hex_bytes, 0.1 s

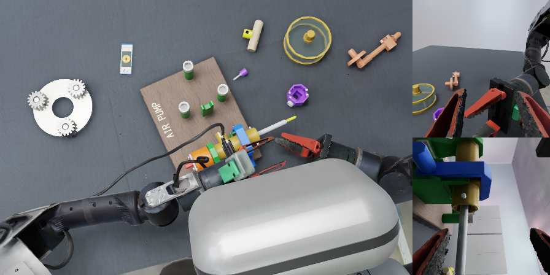R 167 931 165, -95 -2 32, 2 -100 0, 67. L 126 835 120, 91 1 42, 42 1 -91, 42. Camera 1037, 0 98 17, 100 0 0

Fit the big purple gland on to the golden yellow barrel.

80480C7FF8008008004258008008008008008008A1
